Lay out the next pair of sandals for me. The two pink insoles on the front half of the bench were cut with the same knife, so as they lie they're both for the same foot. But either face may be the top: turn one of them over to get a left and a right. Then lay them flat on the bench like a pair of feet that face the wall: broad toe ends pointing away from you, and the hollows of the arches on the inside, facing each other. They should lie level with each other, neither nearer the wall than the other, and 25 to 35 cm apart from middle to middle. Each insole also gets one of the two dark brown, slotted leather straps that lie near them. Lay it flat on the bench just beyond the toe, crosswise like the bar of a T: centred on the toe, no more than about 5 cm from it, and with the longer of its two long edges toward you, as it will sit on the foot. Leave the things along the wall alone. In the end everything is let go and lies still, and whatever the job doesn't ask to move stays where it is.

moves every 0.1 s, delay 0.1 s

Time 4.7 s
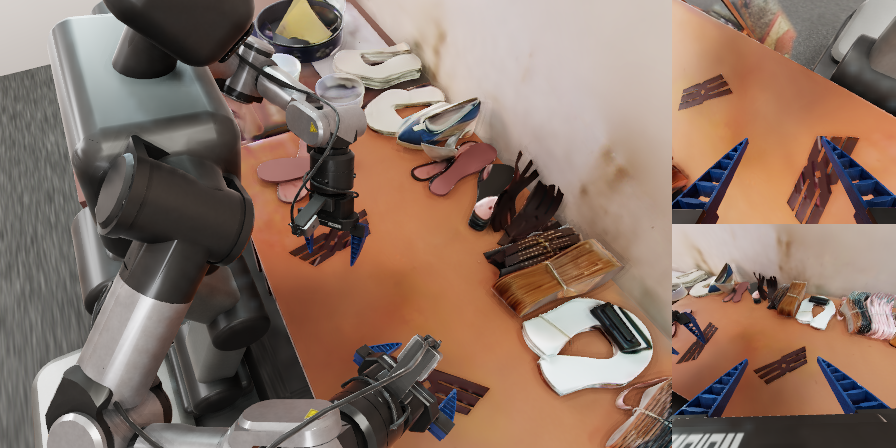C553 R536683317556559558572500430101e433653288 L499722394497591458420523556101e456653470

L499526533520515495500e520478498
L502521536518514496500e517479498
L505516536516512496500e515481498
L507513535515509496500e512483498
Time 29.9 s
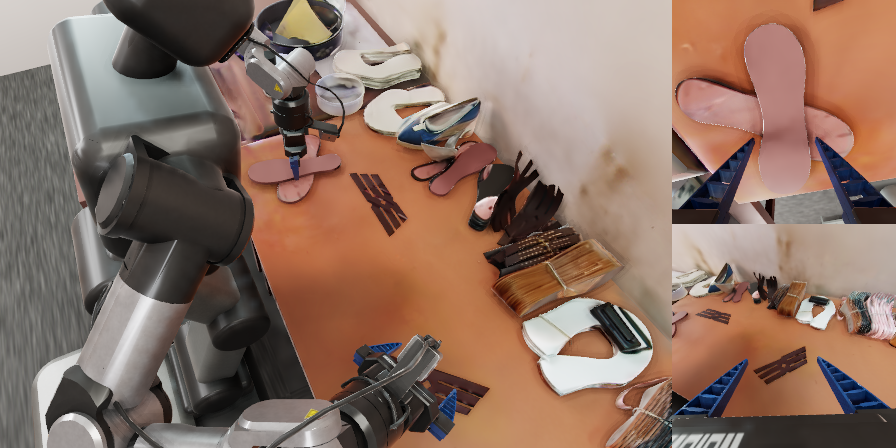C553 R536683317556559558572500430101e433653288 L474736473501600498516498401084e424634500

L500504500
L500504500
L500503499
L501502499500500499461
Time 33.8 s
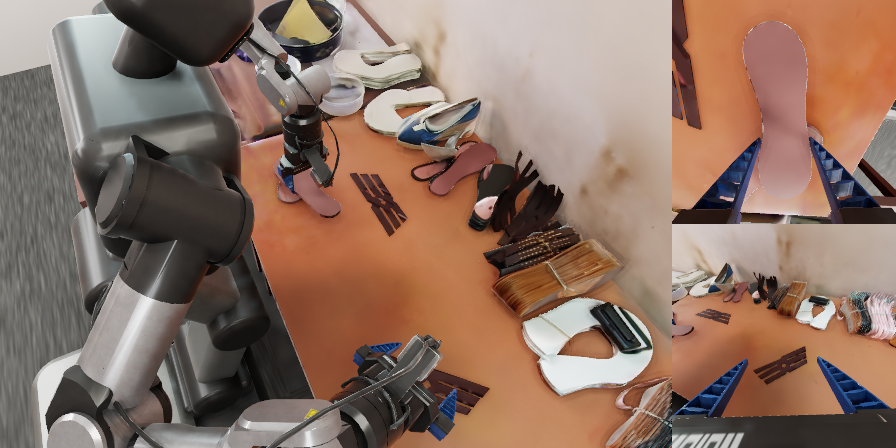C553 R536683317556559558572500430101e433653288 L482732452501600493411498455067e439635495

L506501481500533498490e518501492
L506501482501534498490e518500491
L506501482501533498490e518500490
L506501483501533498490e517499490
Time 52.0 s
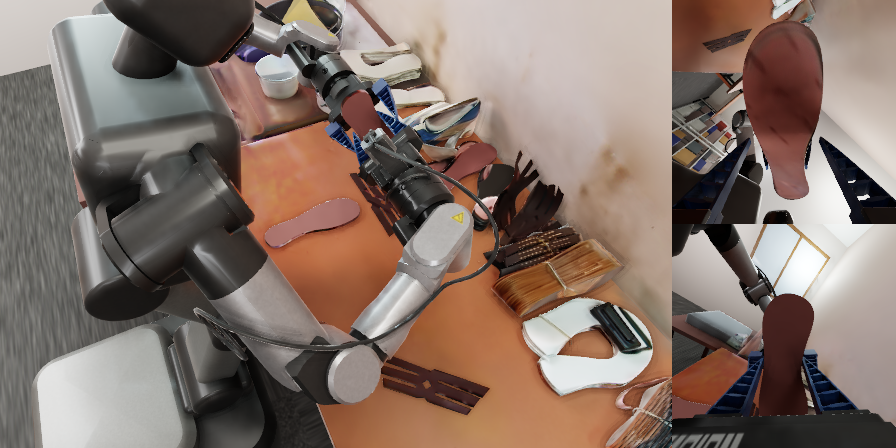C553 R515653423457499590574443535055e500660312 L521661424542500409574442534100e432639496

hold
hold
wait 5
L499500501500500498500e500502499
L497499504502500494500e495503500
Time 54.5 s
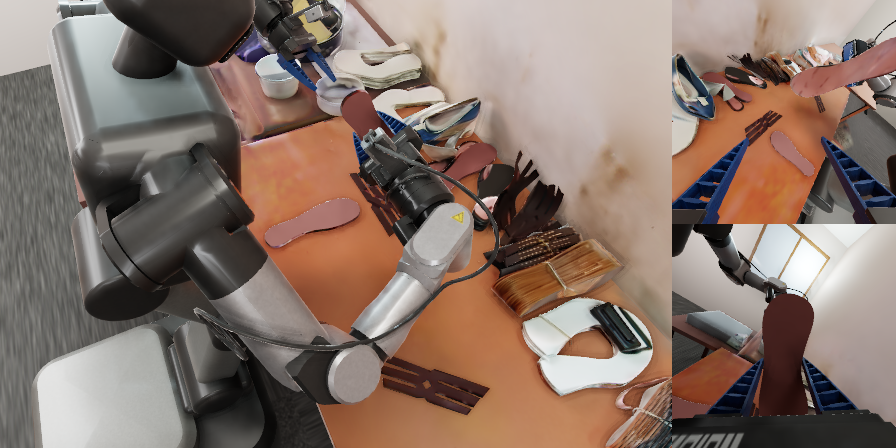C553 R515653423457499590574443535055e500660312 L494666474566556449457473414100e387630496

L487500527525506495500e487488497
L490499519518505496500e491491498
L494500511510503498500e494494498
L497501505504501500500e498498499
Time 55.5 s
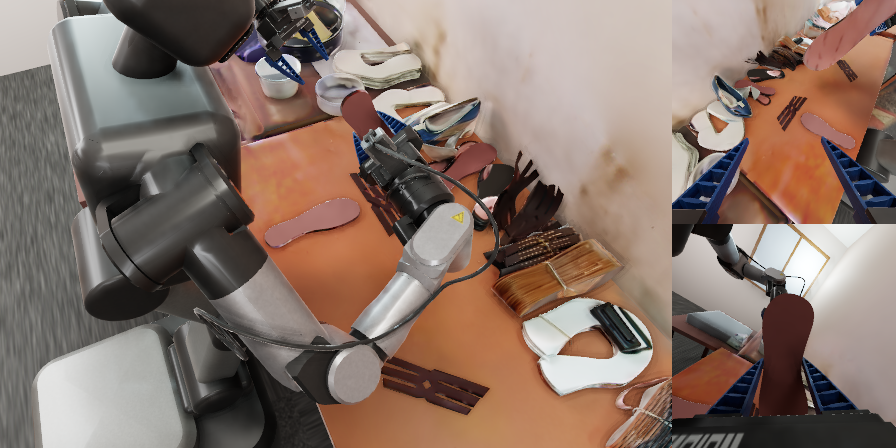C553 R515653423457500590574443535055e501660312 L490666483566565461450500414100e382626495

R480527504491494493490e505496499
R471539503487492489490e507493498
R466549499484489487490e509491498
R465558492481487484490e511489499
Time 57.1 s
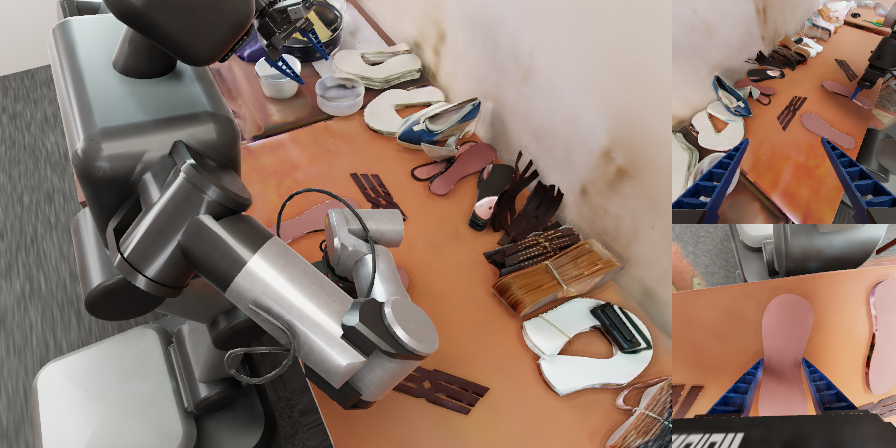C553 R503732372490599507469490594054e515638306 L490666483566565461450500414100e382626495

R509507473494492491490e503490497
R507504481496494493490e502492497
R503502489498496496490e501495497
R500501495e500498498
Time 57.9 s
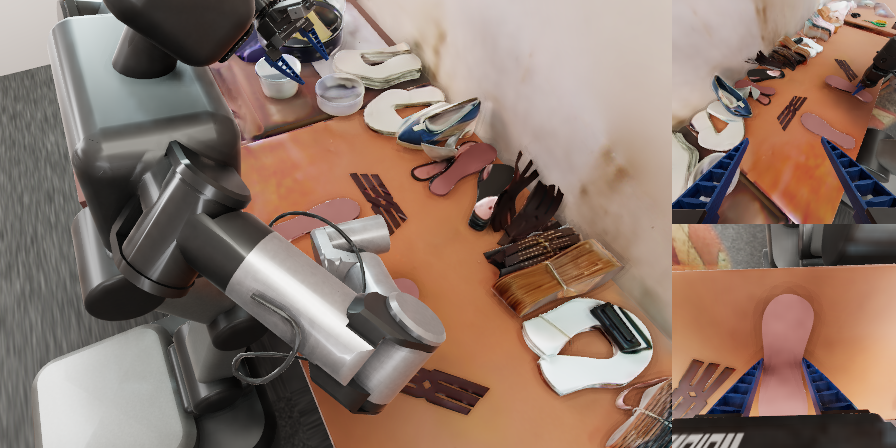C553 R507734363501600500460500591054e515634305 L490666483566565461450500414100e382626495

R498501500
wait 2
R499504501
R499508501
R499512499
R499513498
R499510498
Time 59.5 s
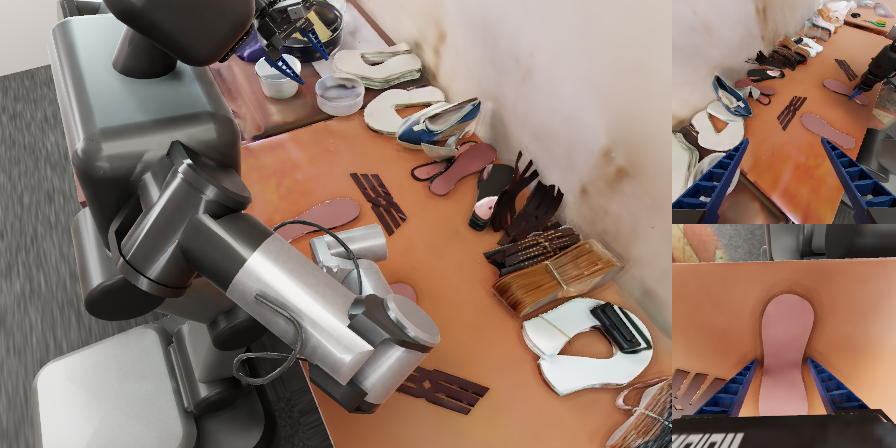C553 R507740363501600500459500591072e515637305 L490666483566565461450500414100e382626495

hold
R500494499
R500488499
R502484500
R503488502
R503488502
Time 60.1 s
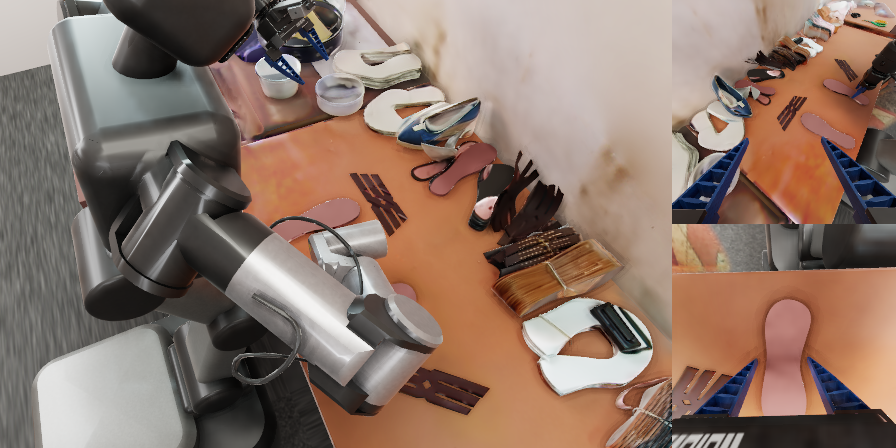C553 R506736363500600500459500591072e515635304 L490666483566565461450500414100e382626495

R503485501
R504483501
R504488501
R503494502
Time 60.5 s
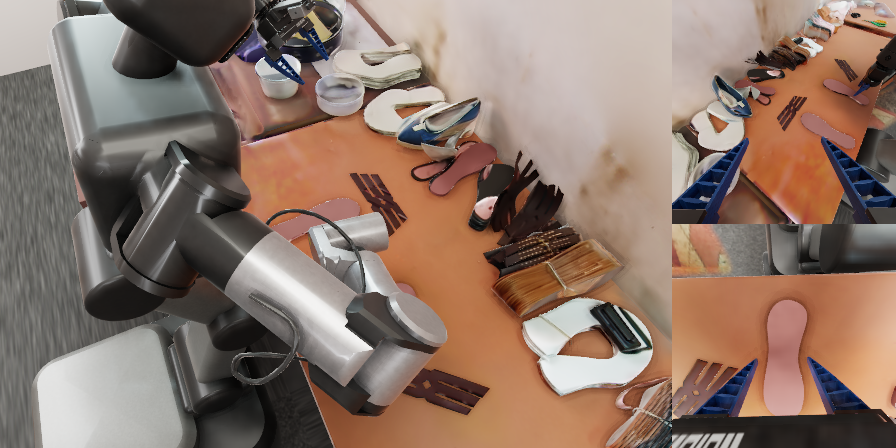C553 R506731363500600500459500591072e516632304 L490666483566565461450500414100e382626495

R502498501
R502498501
R502498501e503496502
R502499501
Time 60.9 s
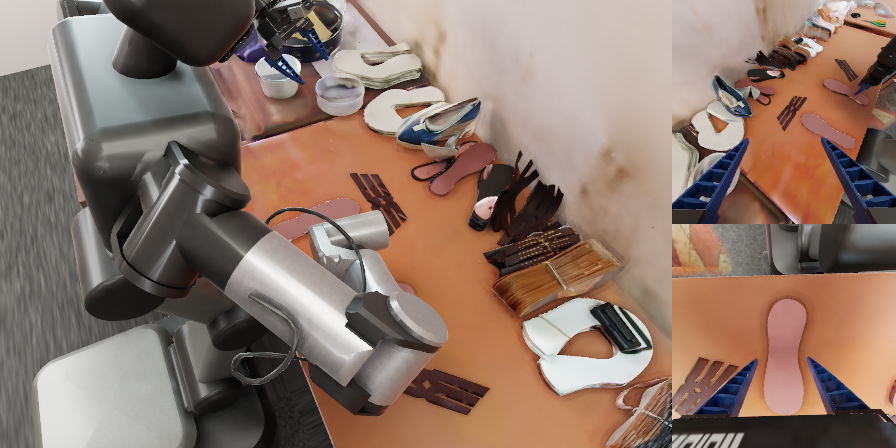C553 R507730363500600500460500592072e516632304 L490666483566565461450500414100e382626495

hold
hold
hold
R504501499500502500500e500500499
R514503497500506500500e497501496
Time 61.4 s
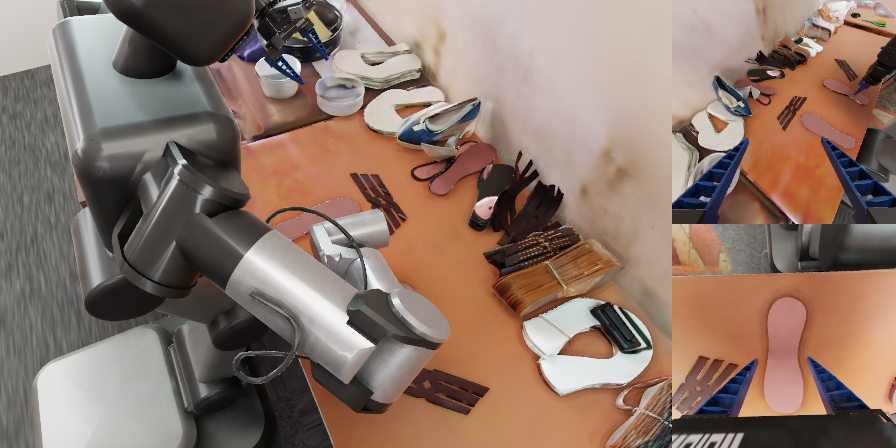C553 R507730363500600500460500592072e516632303 L490666483566565461450500414100e382626495

R528506492499512500500e493504491
R540508486499518500500e490506487
R548509477499522500500e487506484
R552508467499524500500e485505482
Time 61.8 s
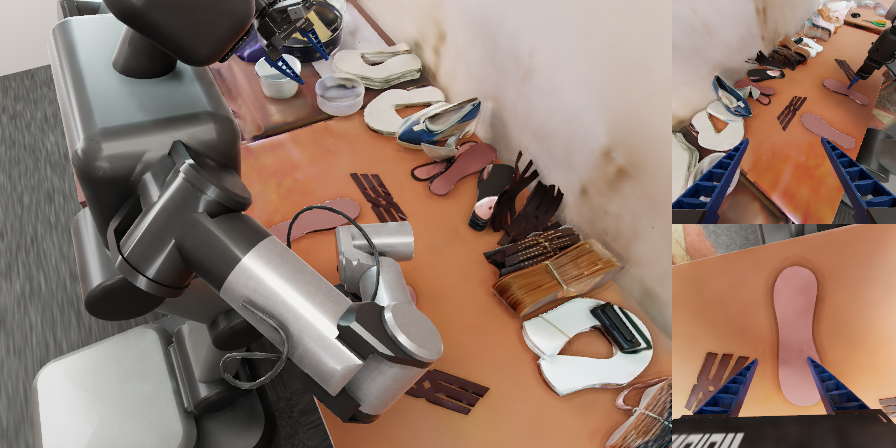C553 R522733358500600499482501598072e512633299 L490666483566565461450500414100e382626495

R552507458500526500500e484504481
R548505451500527500500e483502481
R542503447500525500500e484501483
R534500451500521500500e487500485
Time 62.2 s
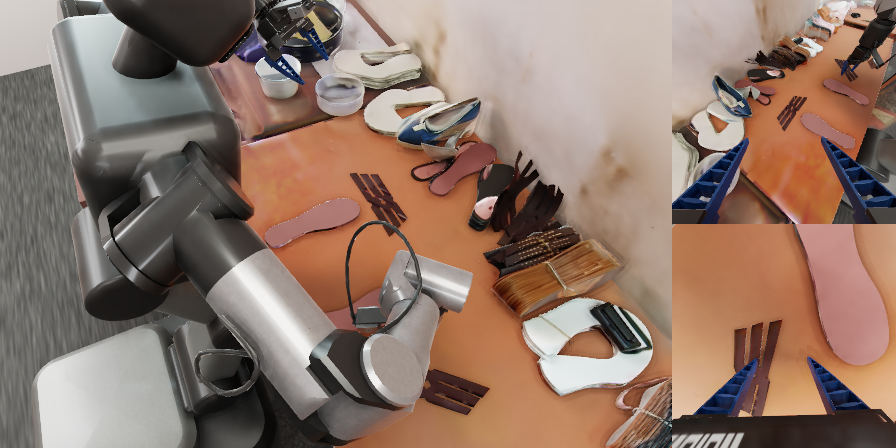C553 R541735340499600500517500598072e507634293 L490666483566565461450500414100e382626495

R524499460500517499500e490499489
R514499475500511499500e493499493
R505500489500504500500e497500497
R501500498
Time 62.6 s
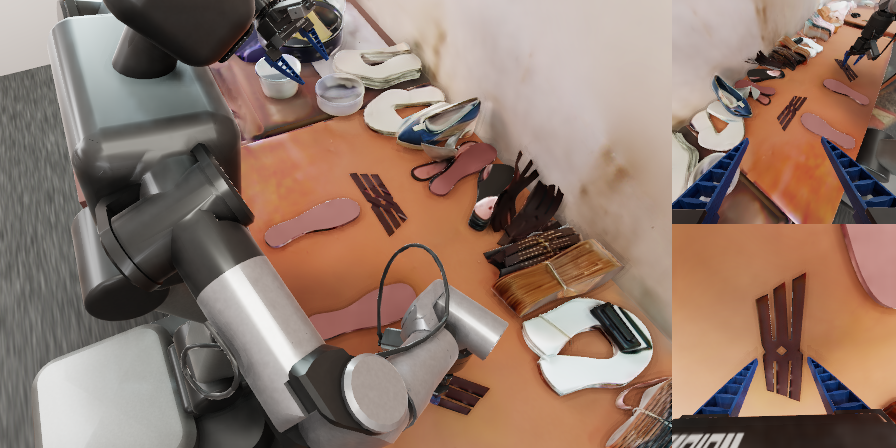C553 R548734328500600500533500595072e503634289 L490666483566565461450500414100e382626495

hold
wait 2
R501503500500500500508
R501505500500500500508
R501505500
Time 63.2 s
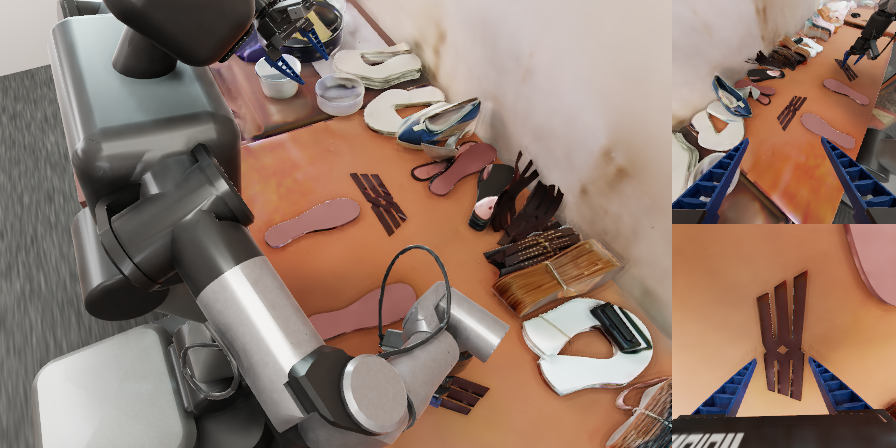C553 R548735328500600500533500594079e503635289 L490666483566565461450500414100e382626495

R501505501
R501504501
R501504501500500500496
R502504501
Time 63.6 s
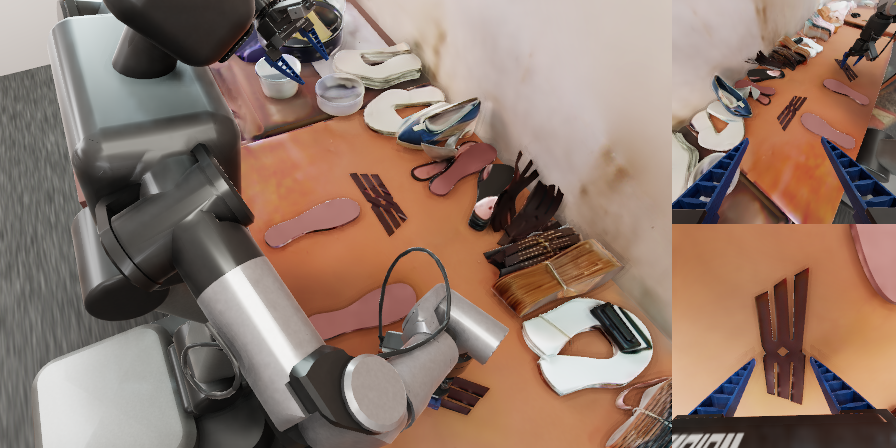C553 R548737328500600500533500594079e503636290 L490666483566565461450500414100e382626495

R501504501
R501504502
R501504501
R501504501
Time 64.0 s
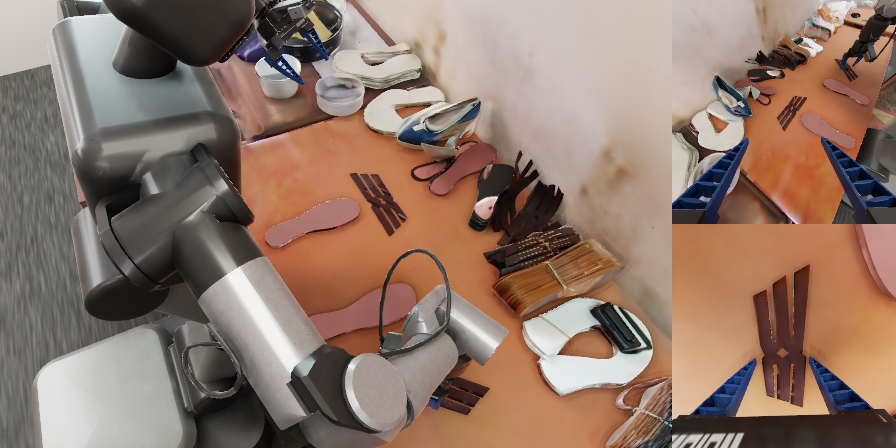C553 R548738328500600500533500594076e503637291 L490666483566565461450500414100e382626495

R501504501
R501504501
R501503501
R501502501500499500495
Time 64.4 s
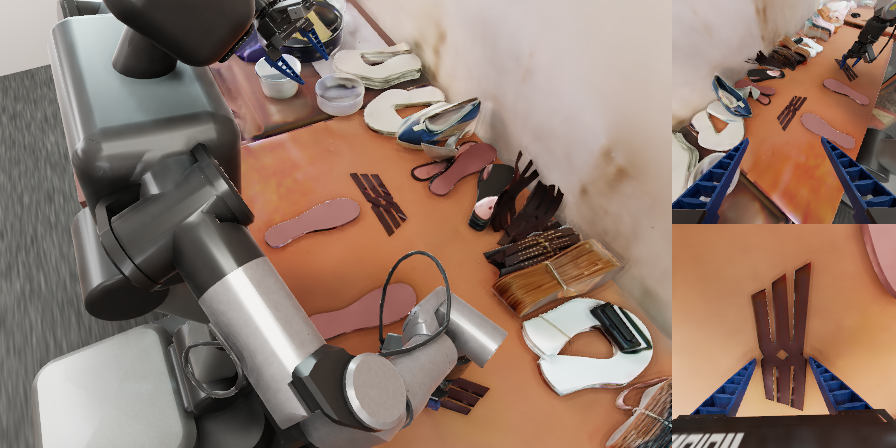C553 R549740328500600500533500594076e503638291 L490666483566565461450500414100e382626495

R501503501500499500495
R501502501500500500495
R500502501
R500501501500500500479
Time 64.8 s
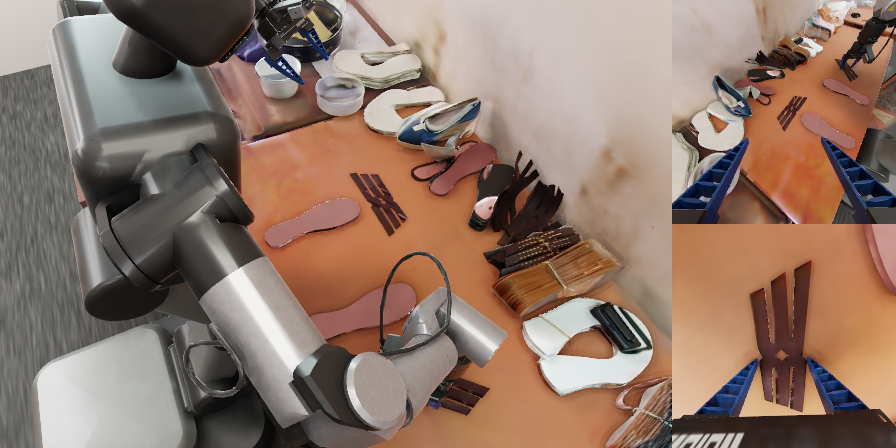C553 R549740328500600500533500595070e504638292 L490666483566565461450500414100e382626495

R500501501500500500480
R500501500500500500482
R500501500500500500482
R500501501500500500482
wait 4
R502486501501500499490e501490495
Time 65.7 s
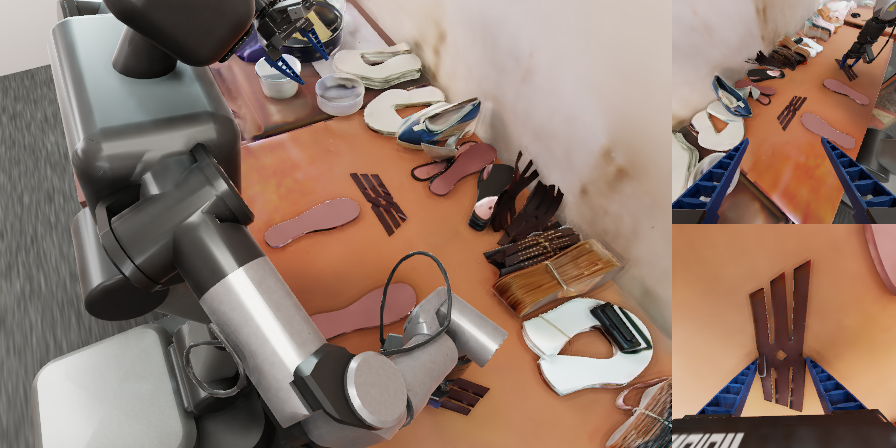C553 R549740328500600500533500594068e504635290 L490666483566565461450500414100e382626495

R504453501e504467486
R503427499e504448482
R503436499e502455486
R500470499e500479494
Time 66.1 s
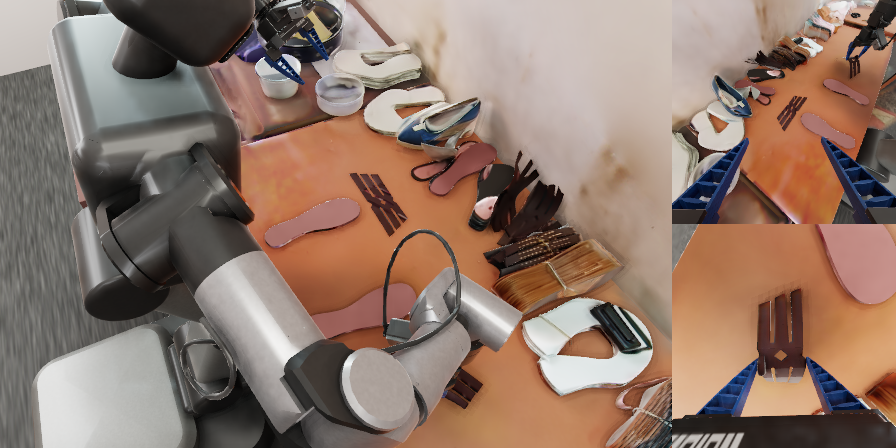C553 R549718328500600501533499594068e504625287 L490666483566565461450500414100e382626495

R500493500
hold
hold
hold
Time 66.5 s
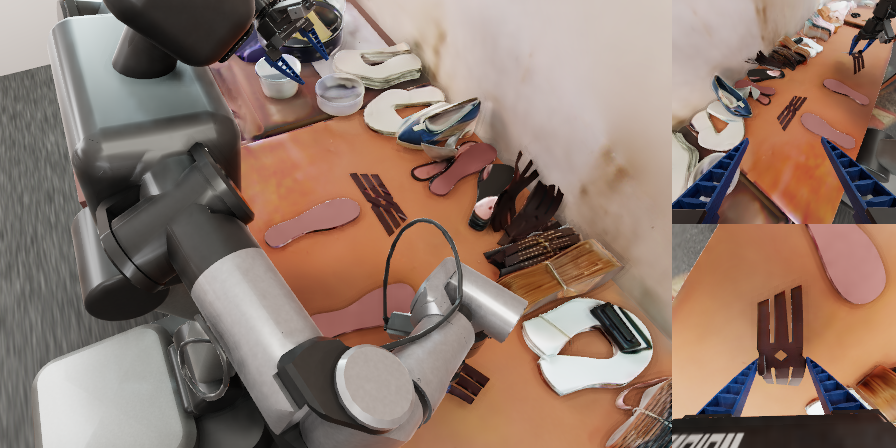C553 R549717328500600501533499594068e504622285 L490666483566565461450500414100e382626495

hold
R500500501500499501490e501501501
R500501503500497501490e502502502
R501502506500494500490e503503503
R501504509501491501490e504505505
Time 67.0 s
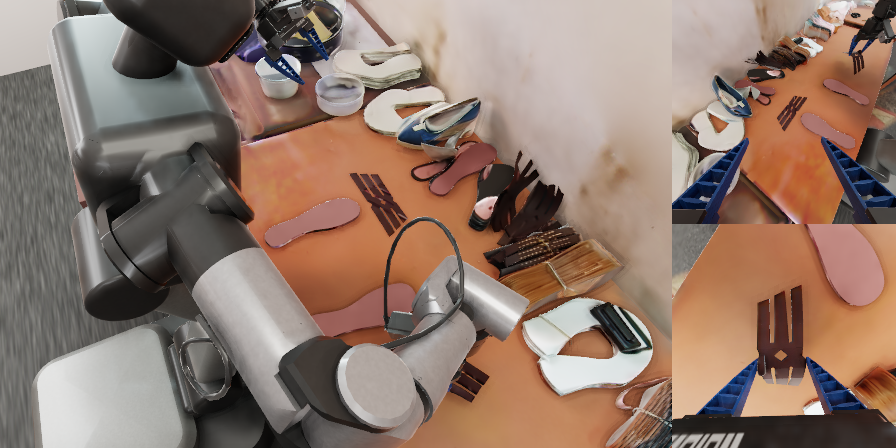C553 R549717330500600501528499596068e505622286 L490666483566565461450500414100e382626495

R501505512502489501490e505506506
R501506514502486501490e506506508
R502506517502483501490e508507510
R503506521502482501490e509508512
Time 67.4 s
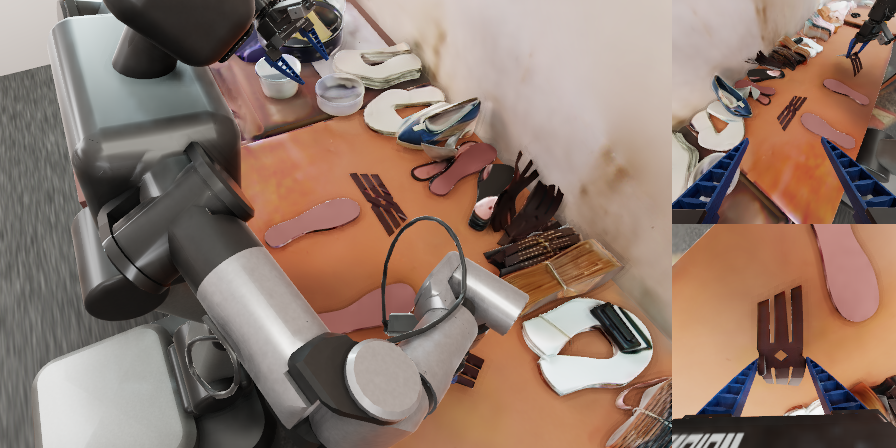C553 R550719335498600503508497600068e507625289 L490666483566565461450500414100e382626495

R502507523503480501490e510509514
R501507524503477501490e510508515
R502506526503476501490e511507517
R503505528503475500490e512507519
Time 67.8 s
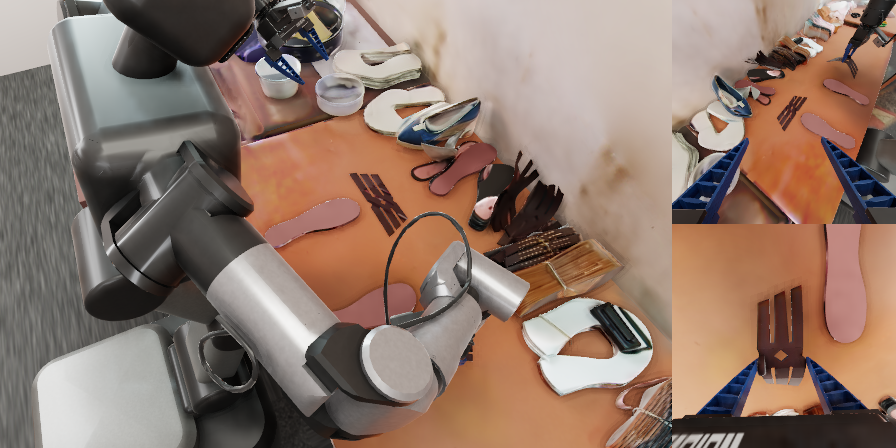C553 R550722345495600506474493596068e511628295 L490666483566565461450500414100e382626495

R503505528502473500490e512506520
R503504529502472500490e513505522
R503503530503471499490e512503523
R503502529502471498490e512502523
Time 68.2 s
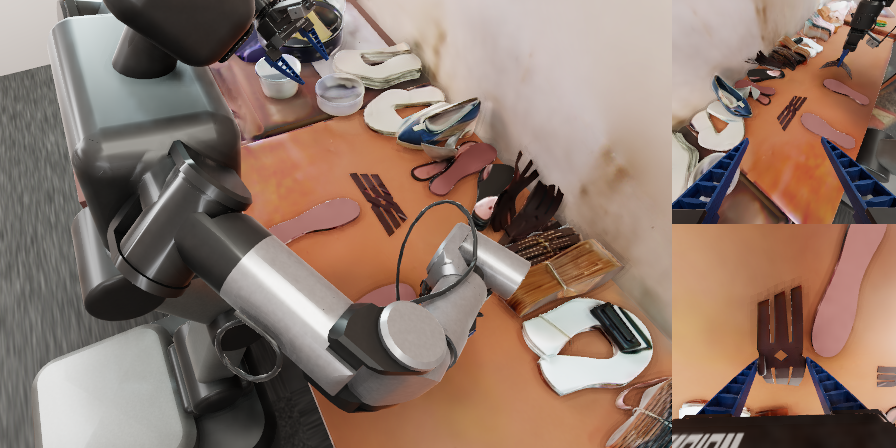C553 R551724357493599508436490576068e516630304 L490666483566565461450500414100e382626495

R504501529501471498490e512501524
R504499529501470498490e511500526
R504498527501471498490e510498525
R504498525501471497490e509497524
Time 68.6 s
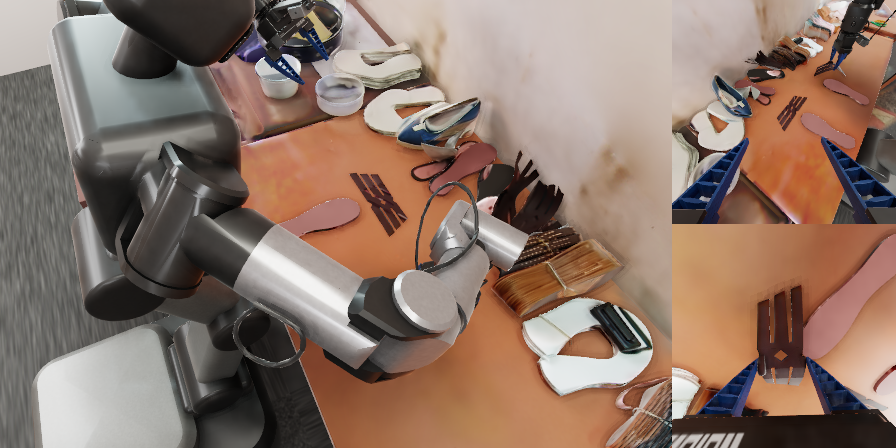C553 R553724369493600507409491541068e521630314 L490666483566565461450500414100e382626495

R505497523500472497490e509496524
R506496522500473497490e508495525
R506495521499475497490e507494524
R506494519499477497490e506494522
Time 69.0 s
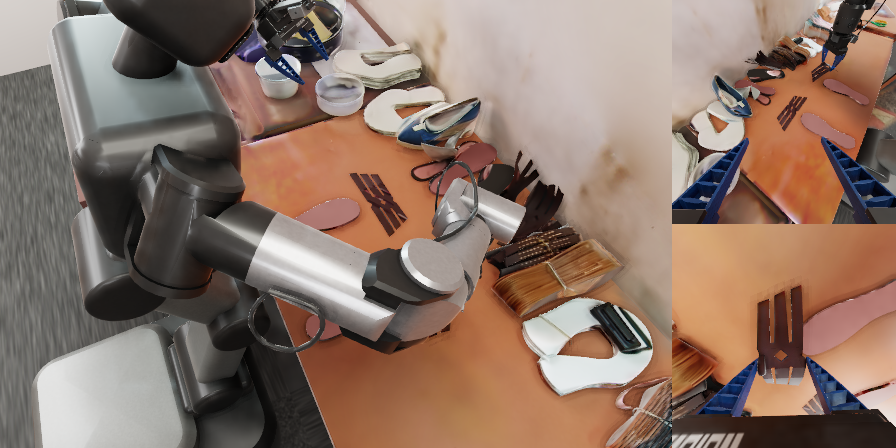C553 R555723378495600504400495502068e524629323 L490666483566565461450500414100e382626495

R506494517499478497490e505494520
R506495513498480497490e504494518
R505495512498483497490e503494516
R505495510498486498490e502495514
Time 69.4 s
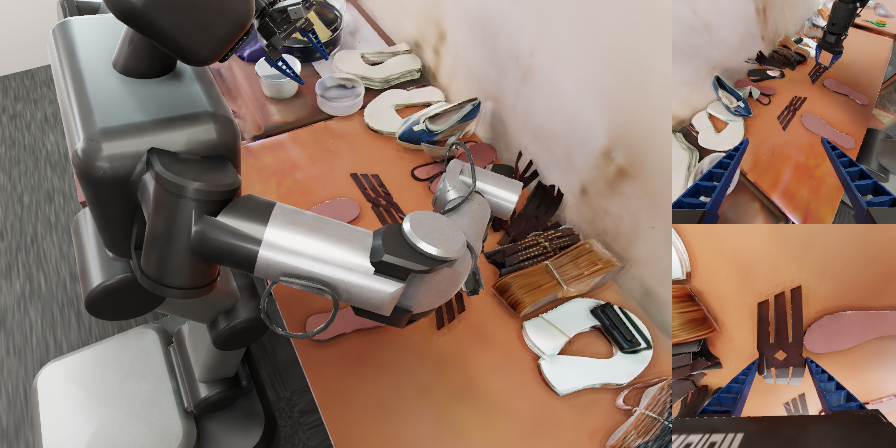C553 R557721384499600501404499472068e526627330 L490666483566565461450500414100e382626495

R504496508499488498490e502496511
R503497505499492499490e501497507
R502498503499495500490e501498505
Re500499502
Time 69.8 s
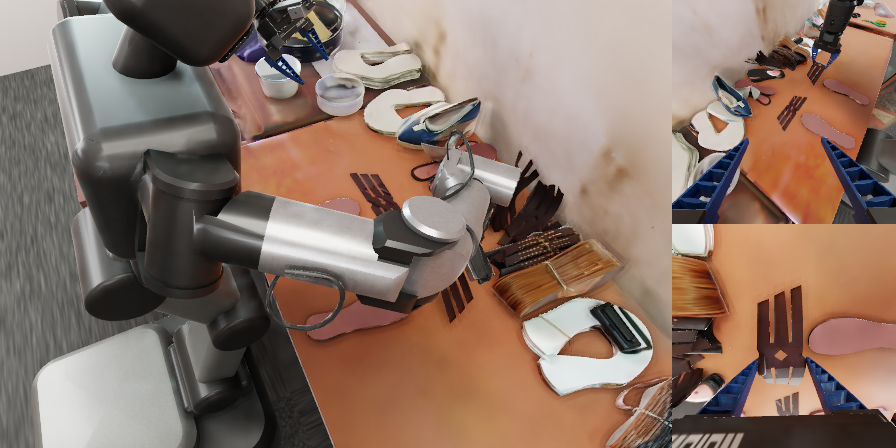C553 R558719387500600500408500460068e526626334 L490666483566565461450500414100e382626495

hold
hold
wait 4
R500510501e499505502
R501532501e495518509
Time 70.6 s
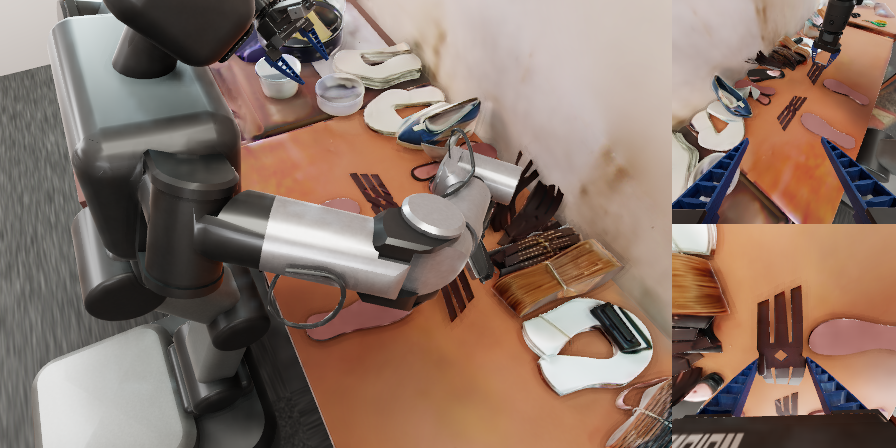C553 R559720387500600500409500460068e526628336 L490666483566565461450500414100e382626495

R499550499e492528514
R495544496e492524511
R496521496e496511503
R499506498
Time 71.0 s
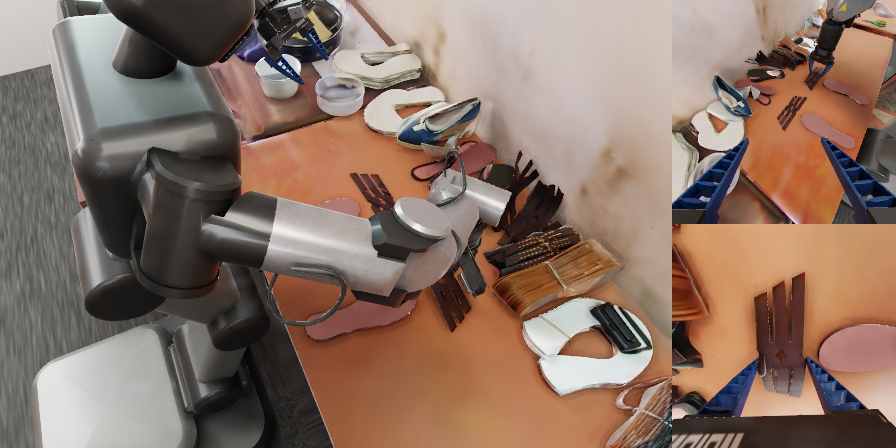C553 R558735387500600500409500460068e524634340 L490666483566565461450500414100e382626495

hold
hold
hold
R500503500
R500504500
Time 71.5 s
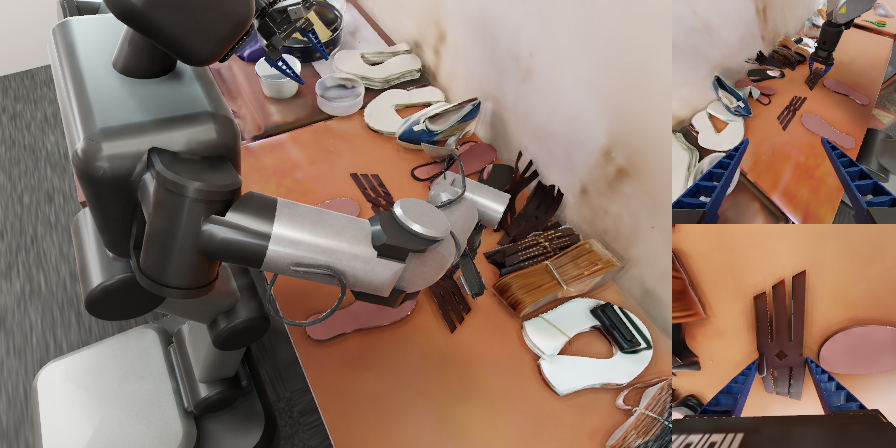C553 R558735386500600500409500460068e524635340 L490666483566565461450500414100e382626495

R500504500
R500504499
R500504499
R499505500
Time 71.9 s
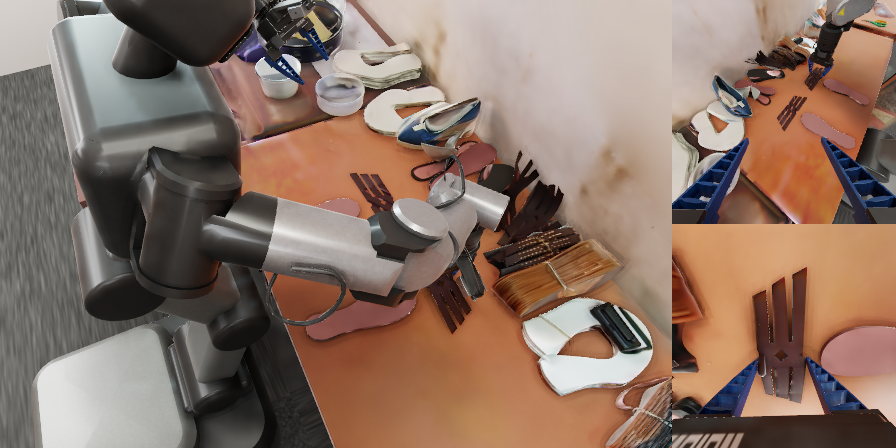C553 R558737386500600500409500460068e523636341 L490666483566565461450500414100e382626495

R499504500
R499504499
R500504499
R500504499
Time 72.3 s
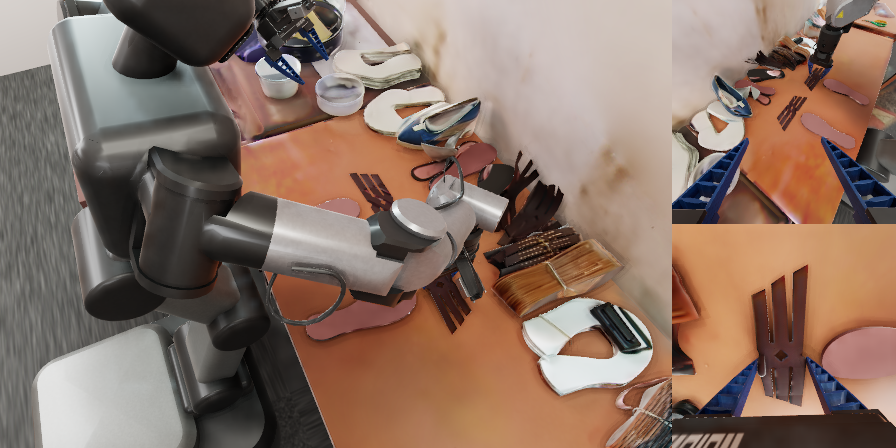C553 R558738386500600500409500460068e523636341 L490666483566565461450500414100e382626495

R500504500
R500504500
R499503500
R499502499500500500519
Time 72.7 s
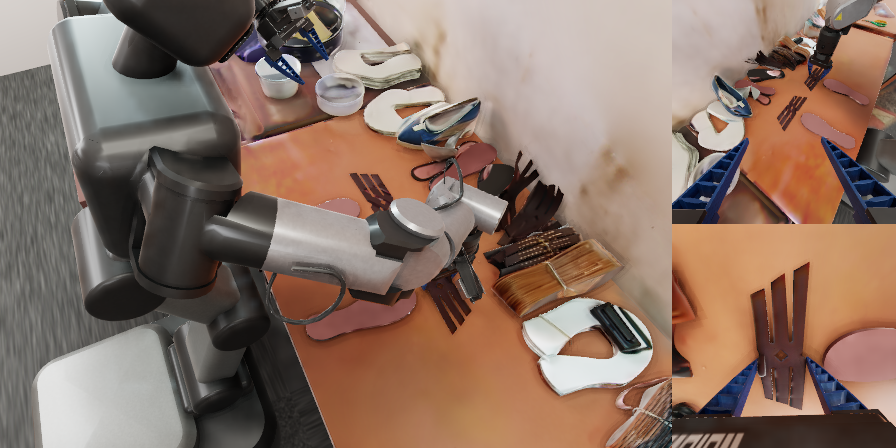C553 R558739387500600500409500460068e522637342 L490666483566565461450500414100e382626495

R500501499500500500519
R500501500500500500514
hold
hold
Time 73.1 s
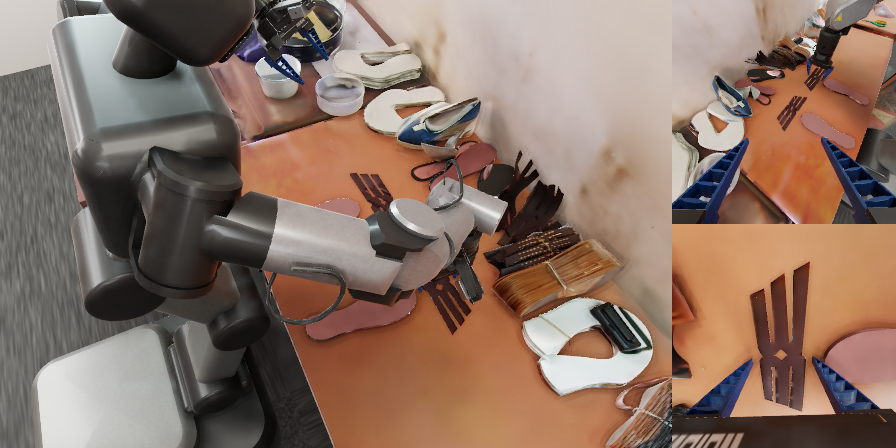C553 R558740387500600500409500460086e523637342 L490666483566565461450500414100e382626495

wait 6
R501490501e503494495
R503466503501501500500e508480488
R505438505e513464480
R505423504e513456478
